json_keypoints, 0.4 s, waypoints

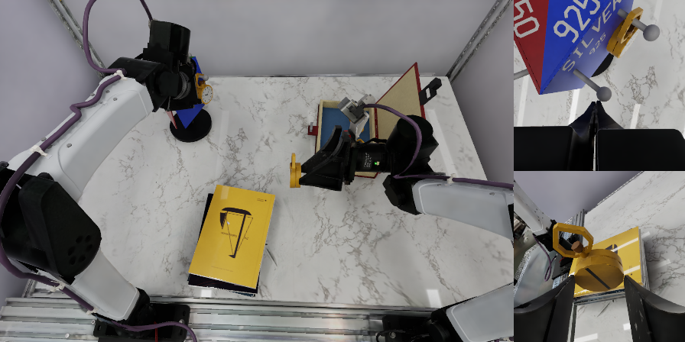R 280 -33 192, 2 100 0, 80 -2 -60, 51. L 462 240 197, 68 16 -71, 20 -98 -3, 0. Camera -3 24 704, 48 7 -87, 5 -100 -5
{"right": {"points": [277.5, -153.3, 192.0, 252.2, -32.6, 212.8, 308.6, -34.2, 170.3]}, "left": {"points": [380.3, 221.1, 282.8, 464.3, 230.3, 197.1, 460.3, 249.9, 197.6]}}

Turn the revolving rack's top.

{"right": {"points": [277.6, -153.3, 191.8, 257.3, -32.7, 208.8, 303.8, -34.0, 173.7]}, "left": {"points": [412.4, 184.7, 288.5, 498.1, 202.9, 205.9, 492.0, 221.9, 206.2]}}
